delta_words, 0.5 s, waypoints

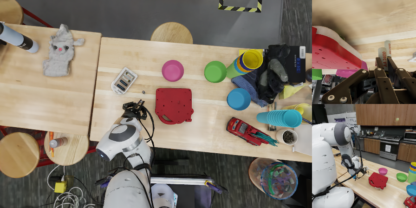R -101 886 63, 35 70 63, -89 4 46, 14. Camera 963, -3 100 6, 100 3 0

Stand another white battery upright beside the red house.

R right 4 down 40 away 4 tipaway 1 cw 3 tipleft 2 close 14
